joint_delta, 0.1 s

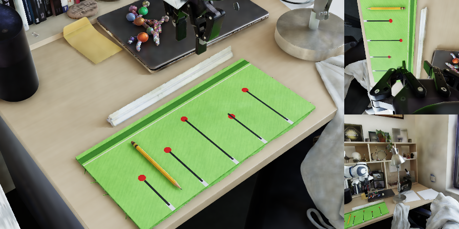R joints 38 25 -14 -107 7 130 60, 569 276 152, -1 0 -100, 64 77 -1, 51. Camera -151 173 701, 69 13 -71, 18 -98 -1

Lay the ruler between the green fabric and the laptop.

R504504495502501507494499
